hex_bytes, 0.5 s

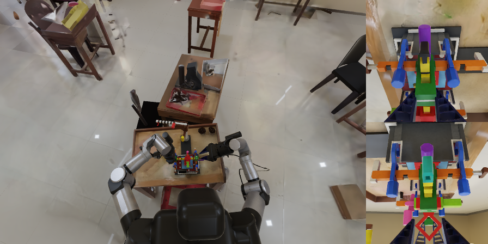R 102 1146 384, -70 71 -2, 4 1 -100, 32. L -77 1160 376, 20 98 2, -4 -1 100, 22. Camera 1338, -2 87 50, 100 2 0

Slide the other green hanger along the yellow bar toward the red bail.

800800800800800800AF98218008637F878D801FFF
